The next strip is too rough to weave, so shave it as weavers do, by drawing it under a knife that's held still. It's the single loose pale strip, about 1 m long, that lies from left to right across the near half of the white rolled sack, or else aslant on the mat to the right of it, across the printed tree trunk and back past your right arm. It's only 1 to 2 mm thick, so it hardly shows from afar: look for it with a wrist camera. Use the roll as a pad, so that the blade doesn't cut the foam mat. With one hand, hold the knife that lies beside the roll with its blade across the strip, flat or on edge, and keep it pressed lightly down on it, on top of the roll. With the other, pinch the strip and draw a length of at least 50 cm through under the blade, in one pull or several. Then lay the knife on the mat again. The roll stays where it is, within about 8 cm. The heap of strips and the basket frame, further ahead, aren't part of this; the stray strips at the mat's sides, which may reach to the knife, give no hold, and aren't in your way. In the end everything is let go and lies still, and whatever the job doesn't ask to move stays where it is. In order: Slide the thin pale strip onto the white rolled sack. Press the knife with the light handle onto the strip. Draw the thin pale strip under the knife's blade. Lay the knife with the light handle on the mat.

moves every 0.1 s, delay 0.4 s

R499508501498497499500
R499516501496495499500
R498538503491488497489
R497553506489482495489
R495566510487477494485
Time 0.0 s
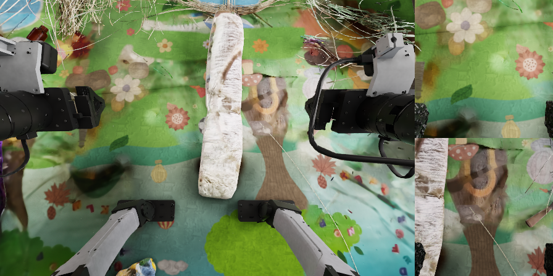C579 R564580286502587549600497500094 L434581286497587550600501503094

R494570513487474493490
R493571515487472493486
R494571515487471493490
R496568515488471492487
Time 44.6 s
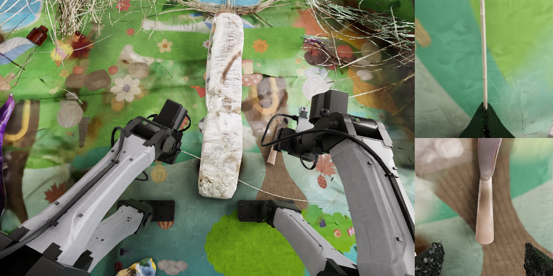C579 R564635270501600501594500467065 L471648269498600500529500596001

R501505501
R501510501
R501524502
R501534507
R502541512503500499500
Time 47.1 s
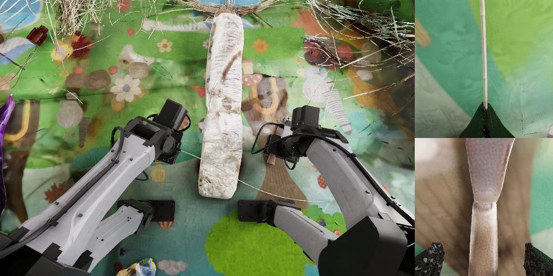C579 R564657269501600500594499467065 L471648269498600500529500596001

R501500499500501500460
R501500499500501500460
R500501499500501500465
R500501499500500500480
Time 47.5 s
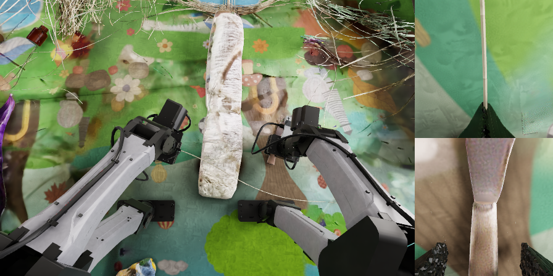C579 R564657269501600500594499467055 L471648269498600500529500596001

R500500499500500500480
R500500498500500500480
R500492498 L500500501
R500483499500498499490 L499500503
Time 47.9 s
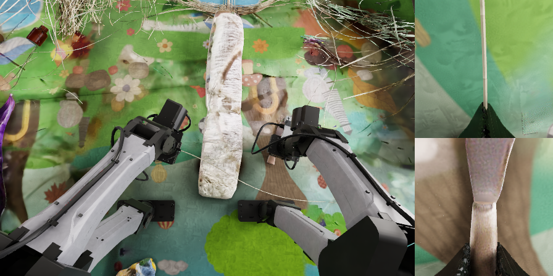C579 R564657269501600500594499467021 L471648269498600500529500596001

R499460500500495498490 L497500507500502500500
R499438499500493497490 L495500511500504500500
R483428493501489495490 L492500515500506500500
R466433480499486494490 L491500517500508500500
R446457462494486494490 L492500517500508500500
R440475454492491494490 L493500515500508500500
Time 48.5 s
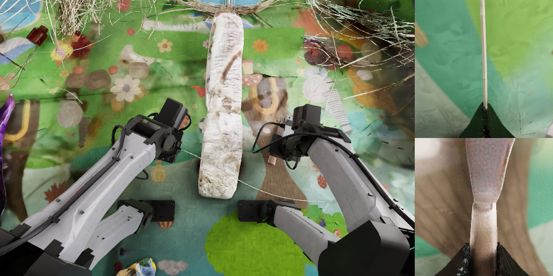C579 R564652270501600500594499467021 L471648271498600500529500596001

R441486451494495493490 L494500512500508500500
R444488453497498492490 L495500510500507500500
R453489452499500492490 L496501507500506500500
R460490451500502492490 L496501505499504500500
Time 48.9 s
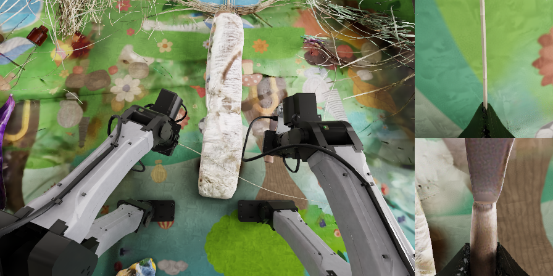C579 R550635269504600505599497485021 L468648276498600500533501594001

R471490451502503493490 L497500502499503500500
R478491451502503493490 L498500501
R485495450502502493490
R488498449502502492490 L498500498
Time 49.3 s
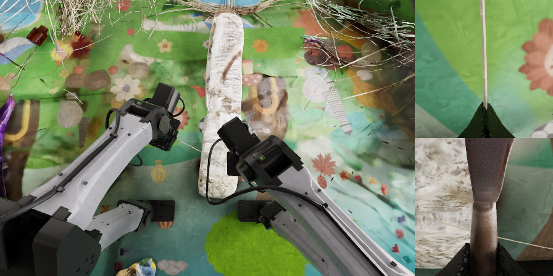C579 R526634254508600501600492501021 L467648279498600500538501593001

R492505455501502492490 L498500498
R495511462501503493490 L498500498
R499513473501504494490 L499500498
R499515481501503496490 L499500498
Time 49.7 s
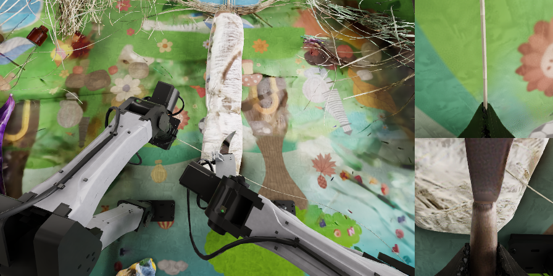C579 R514634238511599502599489509021 L467648280498600500539501592001

R501513488501502497490
R501510492
R502505496
R503503498
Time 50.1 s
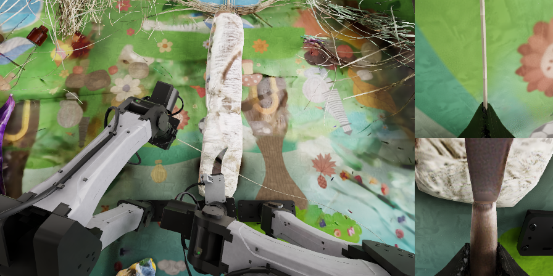C579 R510637225516599503598483511021 L467648280498600500540501592001

R505502499
R506501499
R507501499500500497490
R507501499500500497490
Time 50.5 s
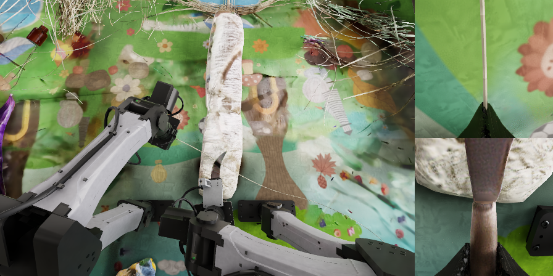C579 R509640223516599503598483510021 L467648280498600500540501592001

R506501499500500497490
R505500499
R505499499
R504499500
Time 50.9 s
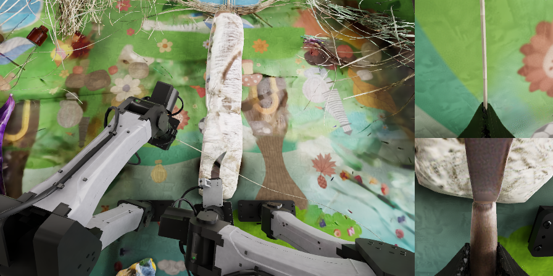C579 R509640223516599503598484509021 L467648280498600500540501592001

R504499500
R504499500
R504499500
R504499500
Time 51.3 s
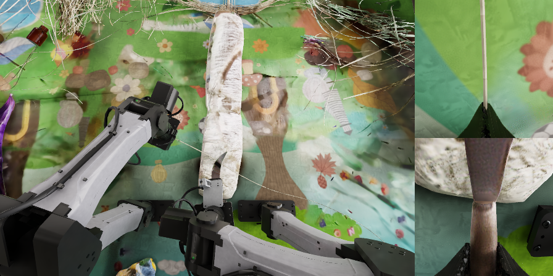C579 R509641223517599503598483509021 L467648280498600500540501592001

R503499500
hold
hold
hold
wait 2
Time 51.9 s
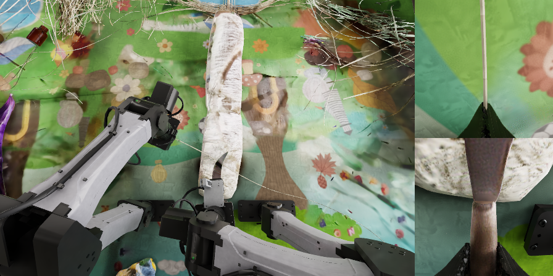C579 R510641223518598503598481509021 L467648280498600500540501592001

R499504502
R498509504
R498513505499500500490
R496515505497500501490
R491514504496500503490
R489511503496499504490
R488508501497498505490
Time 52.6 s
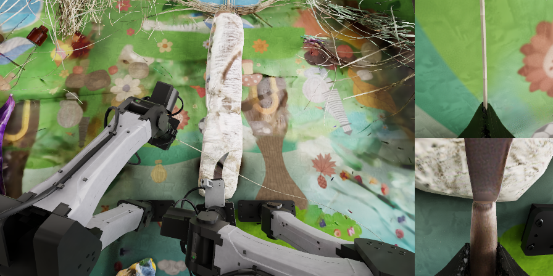C579 R511641222521598503597479509021 L467648280498600500540501592001

R488506501497498505490
R488505501498499505490
R488505501498499505490
R488505501498499505490
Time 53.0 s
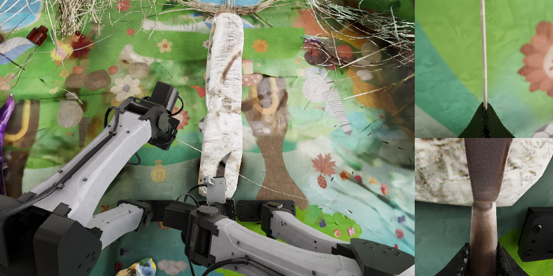C579 R513644223524597500597476509021 L467648280498600500540501592001

R488505501499498505490
R489504501499498505490
R490503500499498505490
R492502500499498504490
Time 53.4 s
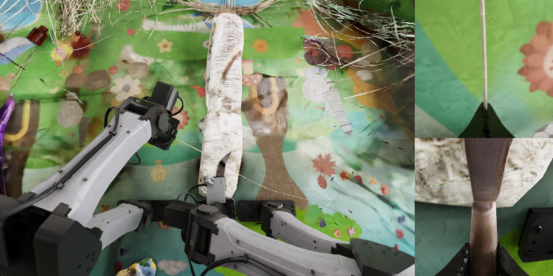C579 R513645223524597499597477509021 L467648280498600500540501592001

R494501499499499503490
R497501499
hold
R503500498
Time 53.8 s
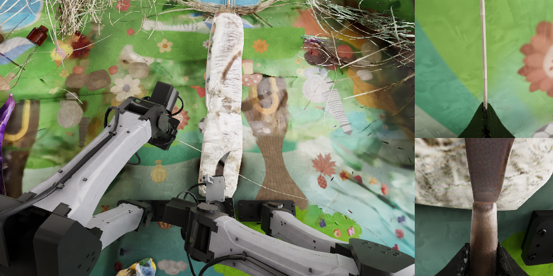C579 R511645224522598499597479509021 L467648280498600500540501592001

R504499498
R504499498
R504499498
R504499498
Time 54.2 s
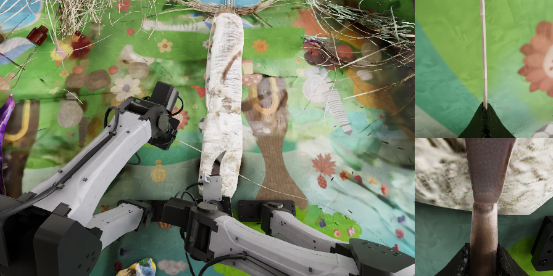C579 R509646224518598500598482511021 L467648280498600500540501592001

R504499499
R504499499
R504499499
R504499499499501498490
R504499499498501498490
R504499499497501498490 L495500502501500501500
R504499499497501498490 L490500504
R504499499498501498490 L478500509502500504500
R504499499 L468500513503501506500
R504499499498501497490 L454500519504503510500
R504499499498501497490 L444500524506504514500
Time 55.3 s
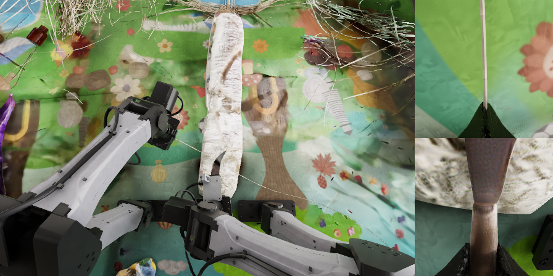C579 R509646224517598498598483511021 L466648280498600499539501592001

R503499499 L436500529507505516500
R503498500 L433499533508505517500
R503497500 L430498537509506518500
R502498500 L429497539510506519500
